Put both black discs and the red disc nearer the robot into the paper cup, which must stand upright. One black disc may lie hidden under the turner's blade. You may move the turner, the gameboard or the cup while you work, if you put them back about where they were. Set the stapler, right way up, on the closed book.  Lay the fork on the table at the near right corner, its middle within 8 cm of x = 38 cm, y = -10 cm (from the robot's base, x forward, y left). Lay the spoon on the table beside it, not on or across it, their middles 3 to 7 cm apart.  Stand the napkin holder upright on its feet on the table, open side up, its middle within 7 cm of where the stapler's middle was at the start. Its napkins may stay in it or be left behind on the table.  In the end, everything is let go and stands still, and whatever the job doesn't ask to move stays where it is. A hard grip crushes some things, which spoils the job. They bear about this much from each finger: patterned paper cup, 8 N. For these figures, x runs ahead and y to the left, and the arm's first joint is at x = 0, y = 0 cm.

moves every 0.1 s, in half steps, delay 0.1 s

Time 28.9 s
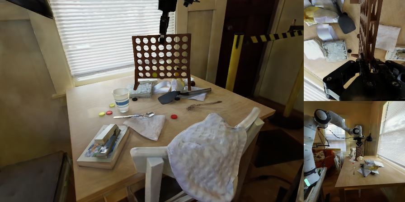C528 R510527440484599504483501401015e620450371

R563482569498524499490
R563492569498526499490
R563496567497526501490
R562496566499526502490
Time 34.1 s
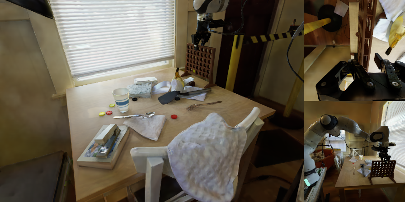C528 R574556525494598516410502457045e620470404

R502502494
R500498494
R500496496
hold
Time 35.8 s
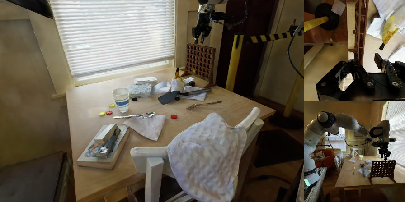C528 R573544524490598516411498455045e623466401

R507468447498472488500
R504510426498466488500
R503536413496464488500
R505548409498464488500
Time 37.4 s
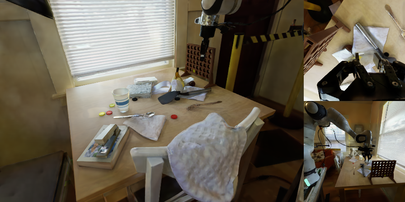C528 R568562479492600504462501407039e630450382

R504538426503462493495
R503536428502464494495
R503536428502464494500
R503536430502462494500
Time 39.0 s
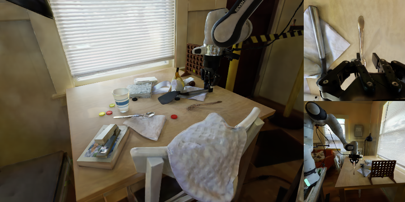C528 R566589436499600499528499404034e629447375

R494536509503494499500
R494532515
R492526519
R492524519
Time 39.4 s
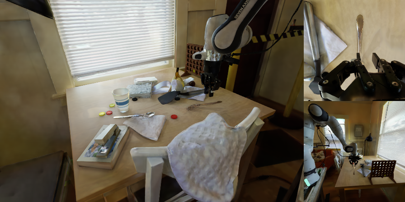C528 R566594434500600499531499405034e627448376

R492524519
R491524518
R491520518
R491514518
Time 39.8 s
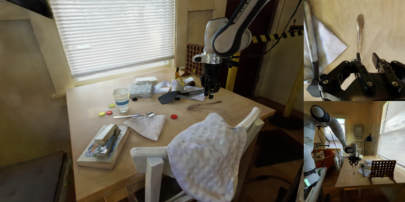C528 R566597434500600499532499405034e625449377

R491508518
R491504518
R490502520
R491502518
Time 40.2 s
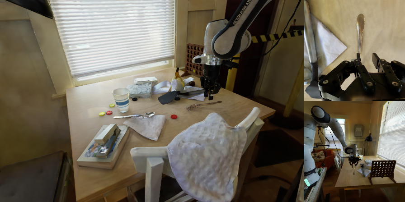C528 R566598434500600500532500405034e624450378

R491502516
R493504512
R495504507
hold
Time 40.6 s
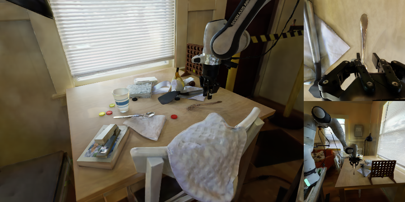C528 R565599436500600500531500405034e624451378

hold
hold
R502496496
R502496496
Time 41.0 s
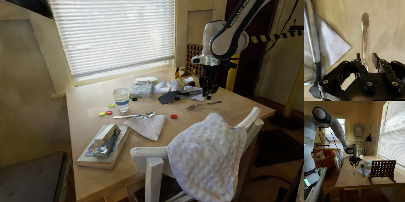C528 R565599436500600500531500405034e623451379

R503496497
R503496497
R503496497
R503496497
R503496497
R503512497
R503528497500502500500
R503544497
R503558499
R502562501
R498562504
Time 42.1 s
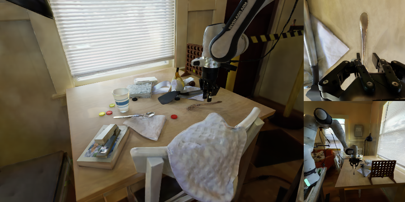C528 R565603436500600499530499405034e621453380

R498548506
R495536507
R493524508
R492518510
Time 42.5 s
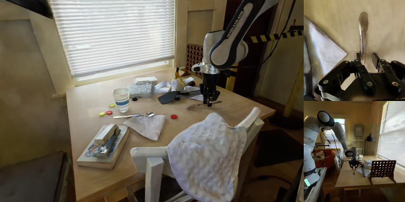C528 R566609435501600499530499405034e618456383

R492514510
R492514510
R493514508502500501466
R493512508502500501466
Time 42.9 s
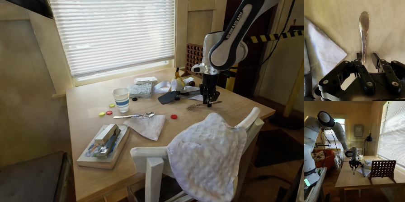C528 R566610435501600499530499405033e618456383

R493512508502500501468
R493512506502500501478
R496512505502500501487
R497512503500500500493
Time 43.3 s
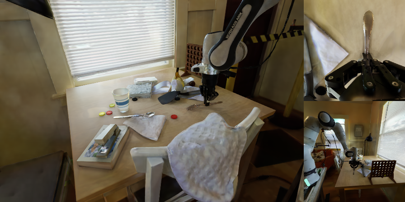C528 R566610436500600500530500405007e618456383

R497512501500500500493
R497512501500500500493
R499512502
R500512500
R500512500
R500512500
R500512500
R500512500
R500512500
R500512500
R500488500
R500464500
R500444500
R501424498
R506428496
R509442493
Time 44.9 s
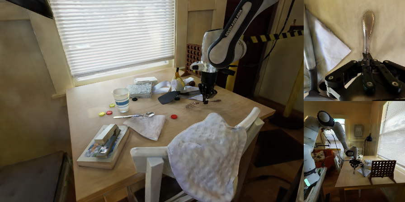C528 R564606437499600500530500405006e619455383

R514458493
R518472492
R519478490
R519480490
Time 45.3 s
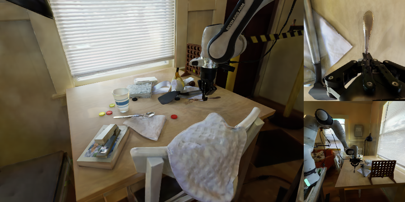C528 R563603437498600500530500405006e621453381

R518480492
R516482493
R509488493
R504494495
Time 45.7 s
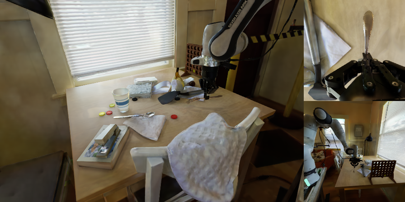C528 R565600437500600499531499405006e622452380

hold
R498504499
R497504503
R498504504
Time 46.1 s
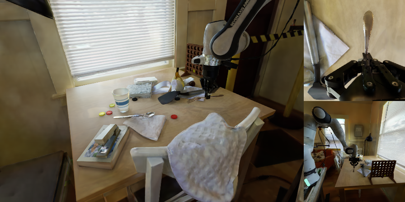C528 R566599436500600500530500405006e623451379

R498504506
R496504505
R497504503
R497504503
R497504503
R497504503
R511504505500512500493
R526506504500526500493
R544506503500540500493
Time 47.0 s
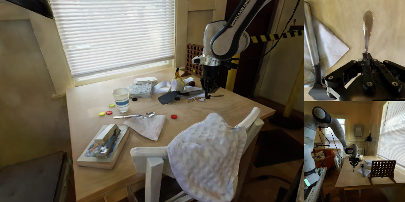C528 R566600436500600500527500404006e623451379

R556506499502548501493
R560502496501552503493
R562498491501552503493
R561492488500554504493
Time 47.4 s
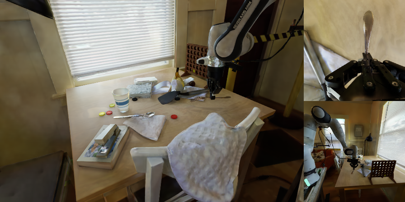C528 R574602438502600500505500400006e624451379

R559488487502554505493
R559486487502556505493
R560486485502556505493
R560486485500556506493
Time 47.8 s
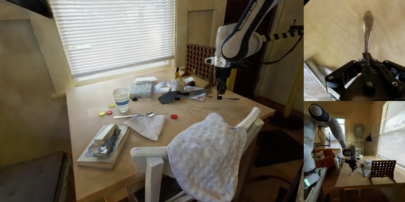C528 R583603438503600500479501402006e626449378

R560488485501556507493
R560488485501556507493
R559488487502556505493
R559488487502556505493
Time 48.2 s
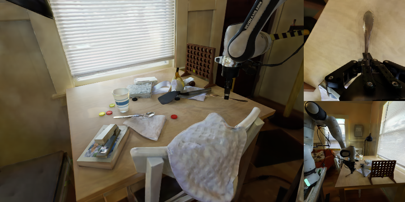C528 R593603438503600500453501412006e629448378

R557488487501556507493
R557488487501556507493
R559488487501556507493
R558488489502556505493
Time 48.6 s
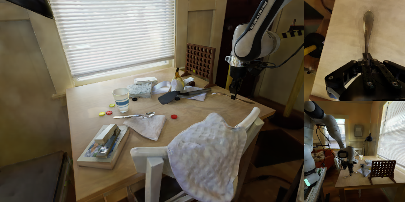C528 R602603438503600500431502428006e632447377

R558490489502556505493
R546502488501546507493
R533512488501536507493
R522514489502526505493
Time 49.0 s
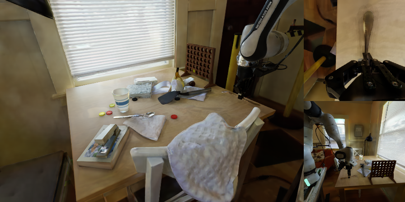C528 R611604438503600499415502448006e634446377

R513520495500516504493
R507522499501510503493
R504524500501506503493
R504526502
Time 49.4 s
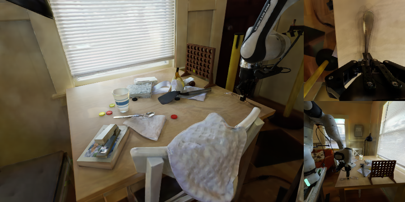C528 R612606436502600499410501456006e633446378

R503522503
R501522507
R501520509
R498516510
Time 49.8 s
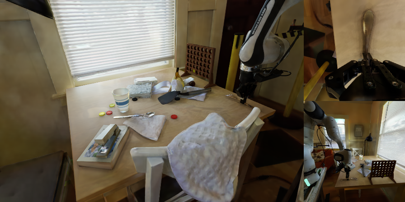C528 R613609435502600499410501457006e631448380

R501512509
R501508509501498503523
R501508507501498503523
R501508507501498503523
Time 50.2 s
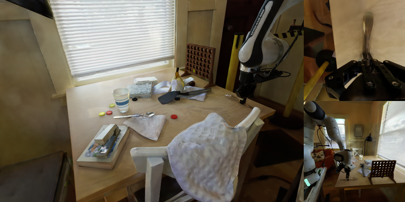C528 R613610436501600500410501457011e631448380

R500508506501496503514
R500508506501496503505
R500508506
R500508504
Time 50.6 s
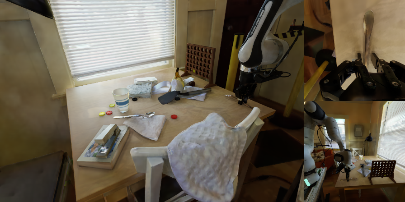C528 R613610436501600500410501456030e631448381

R500508504
R501508503
R501508503
R501508503
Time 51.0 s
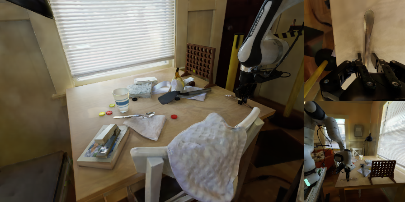C528 R613610436500600500410500456030e631448381

R501508503
R501508503
R501508503
R501508503
R501508503
R501508503
R501508503
R501508503
R501508503
R501508503
R501508503
R501508503
R501508503
R501508503
R497484501
R493460501
R468448498502492501500
R442440489501488503500
R418448478500486504500
R407462473500484506500
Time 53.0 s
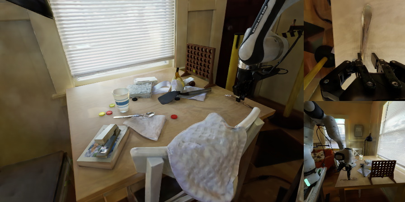C528 R608606437500600502413502451030e632447378

R407474473500482504500
R407482475500482504500
R406486477501482503500
R405490479501482503500
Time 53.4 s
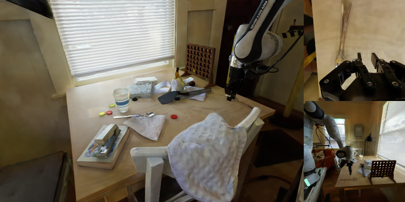C528 R594602434497600504418500443030e631446374

R404494481501482503500
R405498483502482501500
R405500485502482501500
R405500485502482501500
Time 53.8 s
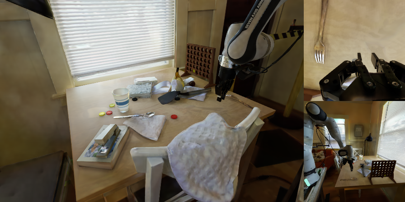C528 R580601432494600506425499434030e627447373

R405500485502482501500
R405500485502480501500
R405500485502480501500
R405500485502480501500
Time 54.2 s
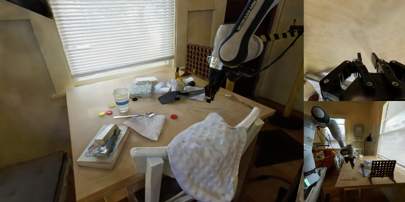C528 R565600429491599507432499427030e622449372

R405500485503480499500
R404502487503478499500
R404502487503478499500
R404502487503480499500
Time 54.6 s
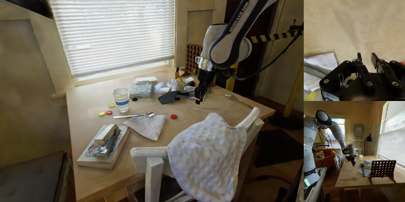C528 R551600427488599508440499420030e617452372

R406502488503478499500
R406502488504478500500
R404502487504478500500
R404502487504478500500
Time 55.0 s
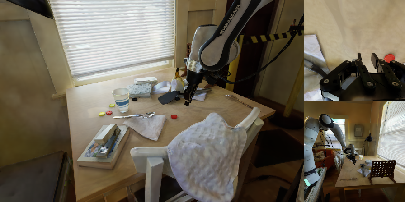C528 R537600424485598509448500415030e612455372

R403502489503476499500
R403500489503476499500
R402500491504476500500
R402502491504476500500
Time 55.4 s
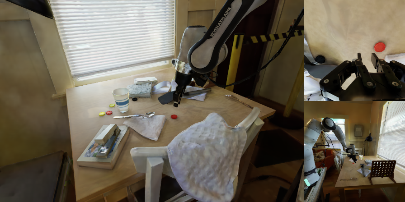C528 R522599422482598509457500410030e607459372

R403502489504476500500
R403504489504474500500
R401504490504474500500
R401504490506474500500
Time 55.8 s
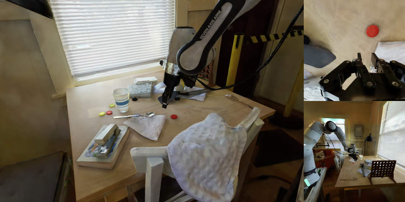C528 R508599420479597509467501406030e602464372

R401504490507476499500
R401504490507476499500
R399504489507476499500
R401502490506476500500
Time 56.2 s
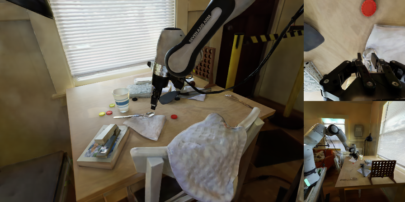C528 R494598418476597509477503403030e597470372

R427504494505480498500
R434504497505482498500
R442504498503484497500
R443502496503486497500
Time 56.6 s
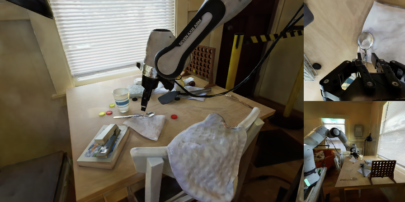C528 R483598416474596508485505401030e592476372

R450502495503486497500
R457502495505488498500
R465504496505488498500
R471504497503490497500
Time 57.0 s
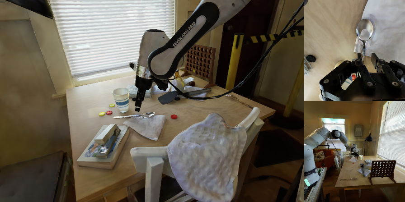C528 R477598415473596508489505401030e590480373

R476502497503490497500
R476502497503492497500
R477500497503492497500
R480500496504492495500
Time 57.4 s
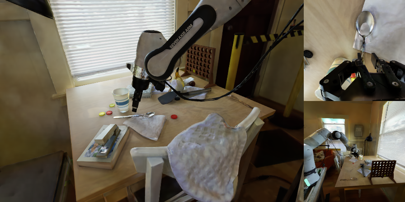C528 R473599415472596508492506400030e589483373

R486502497502492494500
R491502496502494494500
R494502498502494496500
R496502498503496497500
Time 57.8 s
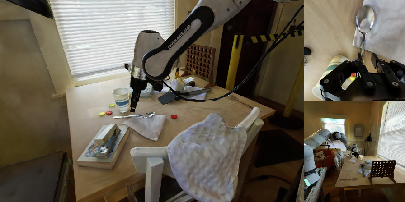C528 R471599415472596508493506400030e588484373

R499500497503496497500
R499500497502496496500
hold
hold
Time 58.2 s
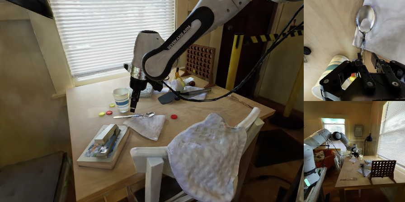C528 R471599415472596508494506400030e588485373

hold
hold
hold
hold
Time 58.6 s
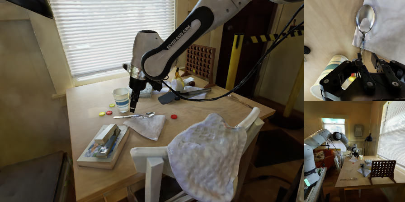C528 R471599415473596508495507400030e587486373

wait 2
R494514504
R486528507
R478542511502502501500
R475552514
R475552514
R475548514
